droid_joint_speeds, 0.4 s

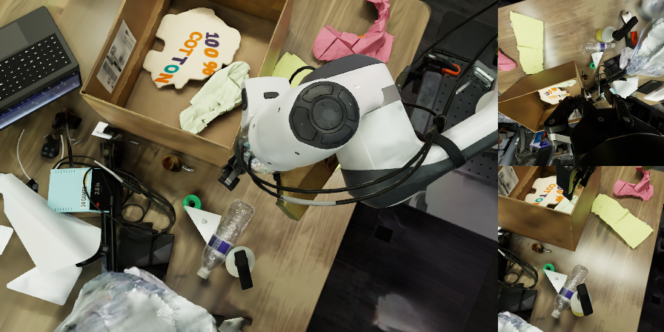R joints 39 17 5 -93 -14 123 61, 545 453 419, 28 4 -96, 22 97 10, 52. Camera 467 595 1153, 7 -18 -98, -91 -41 1

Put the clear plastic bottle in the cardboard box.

[0.10, 0.22, -0.06, -0.08, -0.06, 0.27, -0.78, 0.40]
